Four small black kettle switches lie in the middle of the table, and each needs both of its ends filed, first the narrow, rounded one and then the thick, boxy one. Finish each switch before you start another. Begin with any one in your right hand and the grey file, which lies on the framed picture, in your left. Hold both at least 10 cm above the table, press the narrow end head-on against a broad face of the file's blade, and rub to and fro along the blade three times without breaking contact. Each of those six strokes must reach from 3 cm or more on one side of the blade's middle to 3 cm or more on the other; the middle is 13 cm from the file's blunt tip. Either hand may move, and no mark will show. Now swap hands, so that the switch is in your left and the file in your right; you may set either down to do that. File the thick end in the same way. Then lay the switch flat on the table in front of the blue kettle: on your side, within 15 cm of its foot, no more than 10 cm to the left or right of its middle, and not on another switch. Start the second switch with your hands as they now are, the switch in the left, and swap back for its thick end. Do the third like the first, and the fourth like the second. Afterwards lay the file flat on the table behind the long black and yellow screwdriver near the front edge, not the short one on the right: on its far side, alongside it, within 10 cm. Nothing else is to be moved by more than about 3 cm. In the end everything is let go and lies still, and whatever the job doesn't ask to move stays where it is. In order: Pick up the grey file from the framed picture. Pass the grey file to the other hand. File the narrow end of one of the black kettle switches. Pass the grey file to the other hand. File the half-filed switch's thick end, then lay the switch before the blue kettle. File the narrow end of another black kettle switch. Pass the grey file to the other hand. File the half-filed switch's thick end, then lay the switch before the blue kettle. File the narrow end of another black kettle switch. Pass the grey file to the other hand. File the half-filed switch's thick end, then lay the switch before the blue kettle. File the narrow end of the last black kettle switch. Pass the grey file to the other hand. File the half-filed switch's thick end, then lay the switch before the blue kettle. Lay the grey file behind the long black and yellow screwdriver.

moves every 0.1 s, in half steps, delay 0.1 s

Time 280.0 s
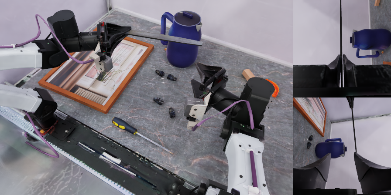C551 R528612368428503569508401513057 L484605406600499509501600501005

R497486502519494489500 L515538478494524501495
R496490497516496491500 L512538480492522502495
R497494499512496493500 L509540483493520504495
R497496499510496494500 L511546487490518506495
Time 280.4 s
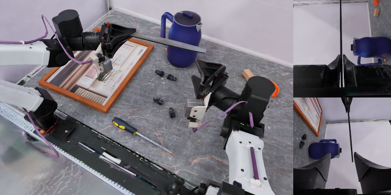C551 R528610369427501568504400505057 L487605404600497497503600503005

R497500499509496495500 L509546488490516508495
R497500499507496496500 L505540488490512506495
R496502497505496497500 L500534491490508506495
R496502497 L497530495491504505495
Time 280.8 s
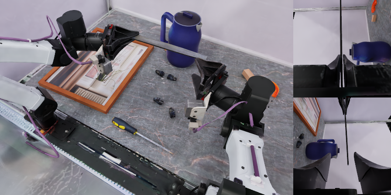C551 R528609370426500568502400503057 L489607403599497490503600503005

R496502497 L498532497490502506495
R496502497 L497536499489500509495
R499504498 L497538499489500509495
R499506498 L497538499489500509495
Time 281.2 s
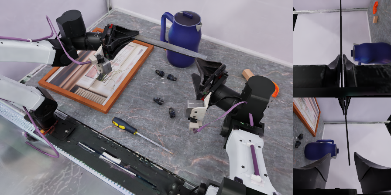C551 R528609369426500567501400501057 L489607403599496489504600503005

R499506498 L497534499489500509495
L497524499492500507495
L500512500
L500508500
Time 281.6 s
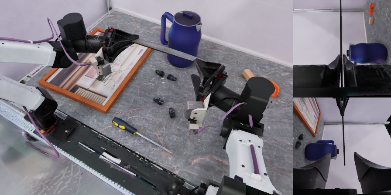C551 R527609369425500566501400501057 L489610402599499489501600500005

L499506498
L499504498
hold
hold
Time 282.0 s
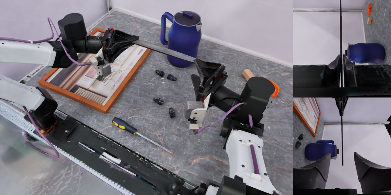C551 R527609369425500566501400501057 L489612402599500489500600498005

hold
L499496498
L499496498
L499496498
L500496500
L500494500
L500494500
L500494500
L500494500
L500494500
R501500511 L500494500
R503502519 L500494500
R504502532 L500494500
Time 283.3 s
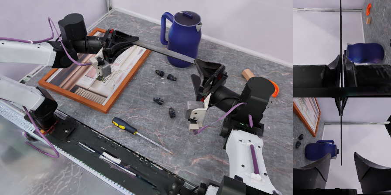C551 R527610369425500566501400501057 L489612402599500489499600498005

R505498538 L500494500
R505486538 L500494500
R502472536509500495500 L500494500
R497464531512500493500 L500496500
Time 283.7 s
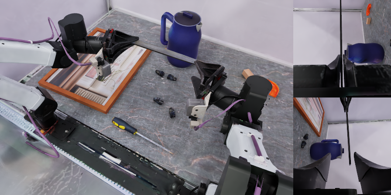C551 R529615373426502567504400507057 L489612402599500489499600498005

R498466529512500493500 L500496500
R498472529510500494500 L500496500
R499474530509500495500
R498472529509500495500
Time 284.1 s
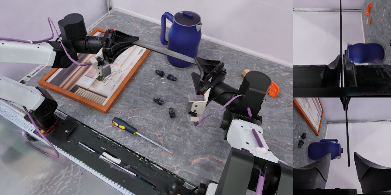C551 R529614376426502567503400506057 L489612402599500489499600498005

R498470522509500495500
R497472515510500494500
R496474514509500495500
R495476512507498496500
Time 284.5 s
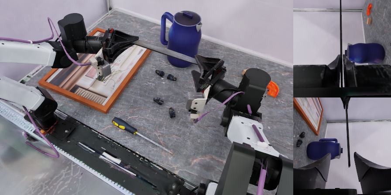C551 R530614378426502567502400505057 L489612402599500489500600498005

R495476512507498496500
R496480509505498497500
R498490505
hold
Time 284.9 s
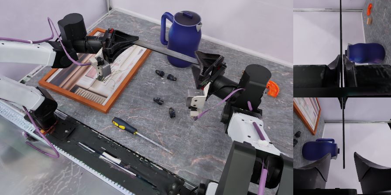C551 R529610379425501567500400502057 L489612402599500489500600498005

hold
hold
R500502500498500501460
R500500500500500500460
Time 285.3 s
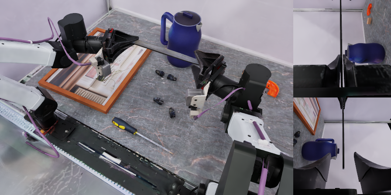C551 R529610379425501567500400502052 L489612402599500489500600498005

R500500500500500500460
R500500500500500500480
R500500500500500500485
hold
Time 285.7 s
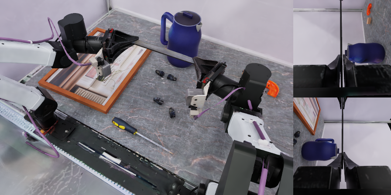C551 R529610379425501567500400502004 L489612402599500489500600498005

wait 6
L500498500499500498540
L500498500499500498540
L500500500500500500537
R499494498 L503518501494500506506
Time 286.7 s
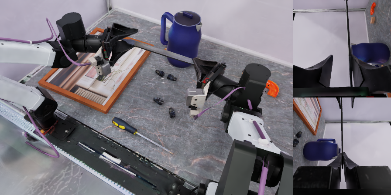C551 R529611379425502567501400504004 L489609402599497489503600501043

R499494498 L503520501492500507500
R499494498 L503520501492500507500
R499494498 L501520502492500507500
R499494498 L501520502492500507500
R501494502 L499520498492500507500
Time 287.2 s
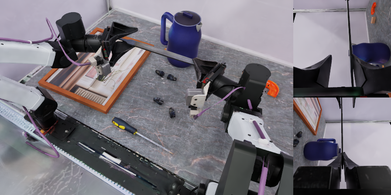C551 R529611380426502567501400504004 L489609402599497489503600501047

R505494504 L494520494494500506500
R521488509504508500497 L477520474493500508500
R535482513504514500497 L459520454492498507500
R544468496505530497496 L467536452481498515500
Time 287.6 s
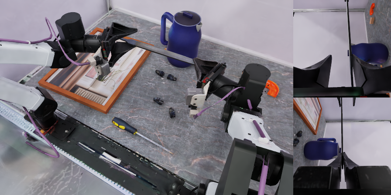C551 R530612380426502567501400504004 L487609401599498489502600500047

R549460482503546498496 L486554462470496524500
R560452469502560499496 L514574483455494534500
R562456459501566502497 L527590499448490542500
R560468460496564505497 L531582506449488544500
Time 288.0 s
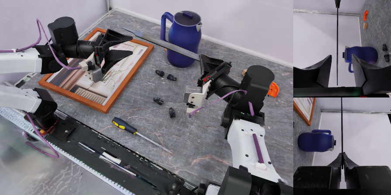C551 R533604376438500579498400499004 L485613394599503487495599489048

R562482463493566508497 L532570508451486543500
R561486466491566509497 L530568504453486542500
R559486463494564510497 L528570501454486544500
R562480459496566509497 L527572499454484546500
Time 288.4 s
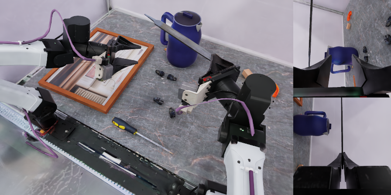C551 R539599370462499593498400499004 L490621393597520489478592467048

R565470457498568508497 L527572499457484547500
R561464462502562508497 L527570499457484547500
R556452465506554506497 L524572498460484547500
R549444473511540503497 L523570496463482548500
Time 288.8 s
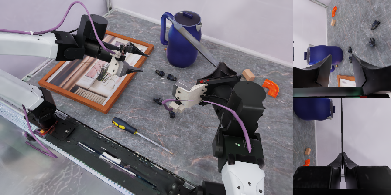C551 R544601364487506599500400506004 L495629393592537489463577448048

R537434480517528502497 L523570492464482550500
R525430484521518500497 L522570490466482551500
R514428488523510501497 L520570491467482552500
R506426490523506501497 L518572492471482555500
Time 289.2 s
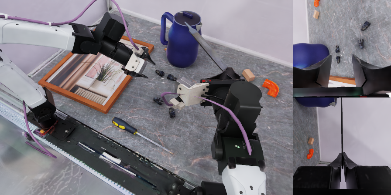C551 R548603363500510599500401510004 L501638392583555487452557433048

R502422492525502500497 L517574490474482556500
R501428493523502501497 L514574488476482557500
R501442493521500500497 L509576488477482558500
R501464497514500501497 L503578489480482559500
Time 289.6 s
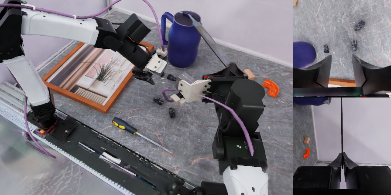C551 R549597362502504600501400504004 L506646391568571485446536423048

R500484500507500501497 L499574489482484558500
L489560488487488546500
R499504503 L482552487491490542500
R499506503 L477544488494490538500
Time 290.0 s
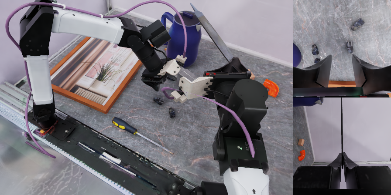C551 R549593361502499600501400499004 L509655391552584484446517417048

R501506502 L483540491494492535500
R501506502 L486540492495494532500
R500504500 L482536492497496527500
R500504500 L481530490497496524500
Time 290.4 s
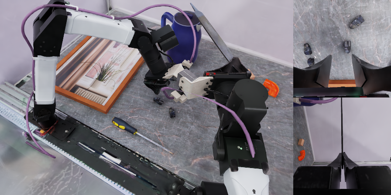C551 R549593361502499600501400499004 L509659391541590484449508415048

L481526490496498523500
R501504502 L486526492496498523500
R501504502 L487530493497498524500
L484526493497500520500
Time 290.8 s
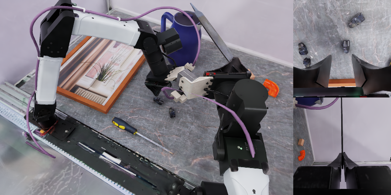C551 R549593361502499600501400499004 L509662391535592484450503413048

L483520489500500516500
L481512490500502512500
L486510492500502509500
L486508492499502507500
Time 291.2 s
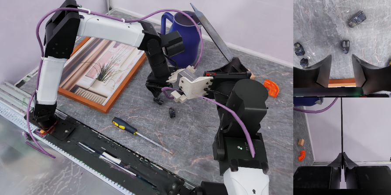C551 R549593361502499600501400499004 L509664391531594484451501413048

L487508493499502507500
L489508492499502507500
L490508494498502505500
L494506497
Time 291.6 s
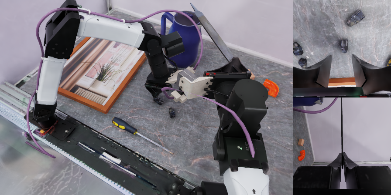C551 R549593361502499600501400499004 L508664390529594484451500413048

L497506499
L500506500
hold
hold
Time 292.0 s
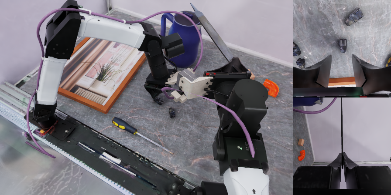C551 R549593361502499600501400499004 L507665389527595483450499413048

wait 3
L503504498
L508510493
L509522491
L510530490499498498500
L509536491
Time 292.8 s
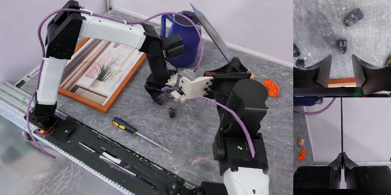C551 R549593361502499600501400499004 L507666389527595483450499413048

L505534493
L502532495
L502530495
L502530495
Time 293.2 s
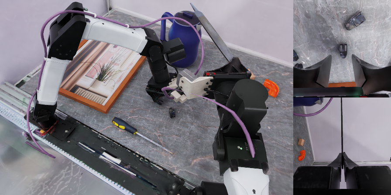C551 R549593361502499600501400499004 L508669389528595483450499413048

L499532494
L499528494
L497522495500496500500
L499516494
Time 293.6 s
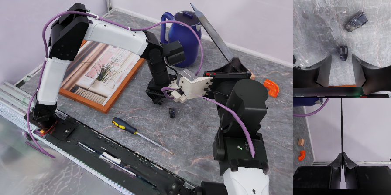C551 R549593361502499600501400499004 L508672389528595483450499413048

L499514494
L498512497
L496512497
L496510497
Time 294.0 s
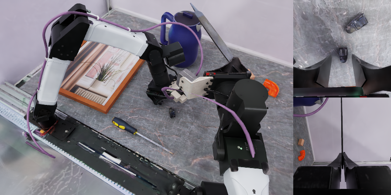C551 R549593361502499600501400499004 L509673388528594483451499413048

L499506498
hold
hold
hold
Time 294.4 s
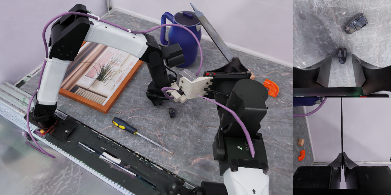C551 R549593361502499600501400499004 L508674388528594484452499412048

hold
hold
L498500501501500502460
L498500501500500500460
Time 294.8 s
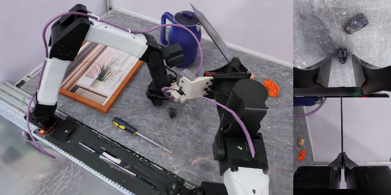C551 R549593361502499600501400499004 L508674388528594484452500412042

L498500501500500500464
L497500499498500501482
L500500500500500500482
L500498500500500500482
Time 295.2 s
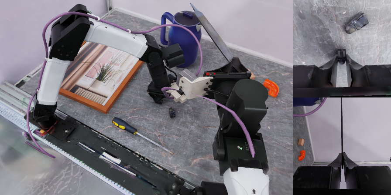C551 R549593361502499600501400499004 L508674388528595484452499412018

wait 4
L505478502502500495490
L508456502503500489490
L512426505506498478490
L514398508509494467490
L517390509510494465490
L518390515512486455490
L516404521512480452490
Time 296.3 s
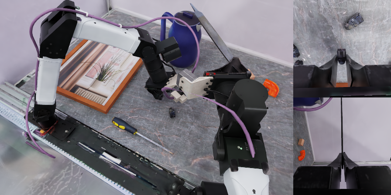C551 R549593361502499600501400499004 L508665388537592487454506412018

L506418524509472450490
L511412528510470444490
L522402531509468438490
L525396537510466435490
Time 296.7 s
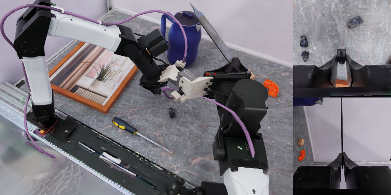C551 R549593361502499600501400499004 L506658388553585494464516408018

R478502505500498500497 L527394540508466432490
R457502510 L524394539508468432490
R431502515500494500497 L523400538505470435490
R421500519 L524402535506474440490
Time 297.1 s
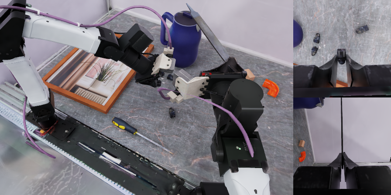C551 R544593362499499600501400499004 L506649391571570504482524405018

R428496519504502500497 L523406533505476443490
R463486511507510501497 L520420528504482454490
R468478509510512501497 L516420528503484455490
R462476510511512503497 L516416528504484454490
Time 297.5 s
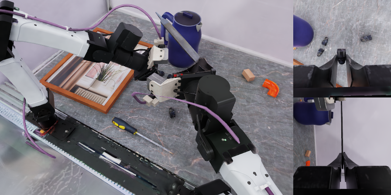C551 R529598366490505599498400505004 L507643393582556511495526404018

R442470511515510506497 L508416527502482451490
R449470512515506506497 L510422522504484457490
R457480510514506508497 L509412525502484451490
R465488508517508509497 L509402529503482443490
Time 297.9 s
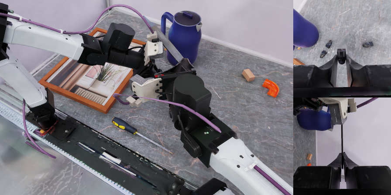C551 R518600368490506599495400506004 L507640394588546515504525403018

R469490506515506510497 L507406528503484448490
R477500504511502508497 L505396529502482442490
R496506500507502505496 L505386529503482435490
R501506497505502504497 L503376530500480427490
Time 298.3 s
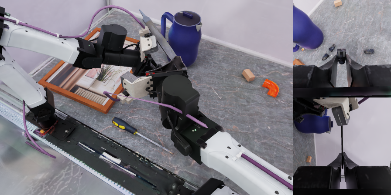C551 R514600370491501600498400501004 L507635396593532520513522403018

L499374530501480424490
R501496497 L498368529500482422490
R501496497 L497372527500484427490
L493382524500486434490
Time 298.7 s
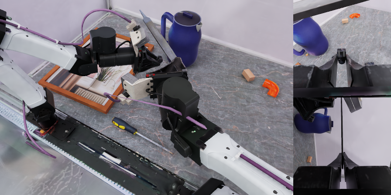C551 R514600370491501600498400500004 L507627398596509527525515404018

L493394520500488443490
L494414517501490452490
L493430516500492459490
L492438514500492463490
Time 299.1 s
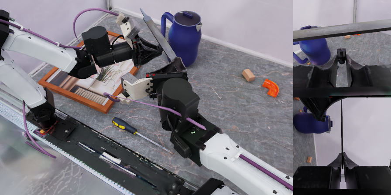C551 R514600369492499600499400499004 L507617400595489530531508405018

L491442512501492465490
L489444513500492468490
L490448510501494470490
L489456509502494474490
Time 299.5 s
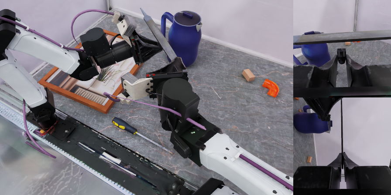C551 R514600369492499600499400499004 L507613401593480532533504406018

L490462508502496478490
L490468508502496483490
L490470508501496486490
L490472506502496487490
